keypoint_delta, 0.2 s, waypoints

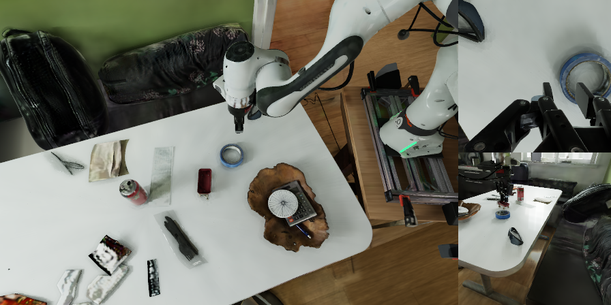R 37 743 488, 4 100 3, -2 3 -100, 33. Camera 878, 0 89 45, 100 0 0

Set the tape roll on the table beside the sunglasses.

R474515492498501501494499492
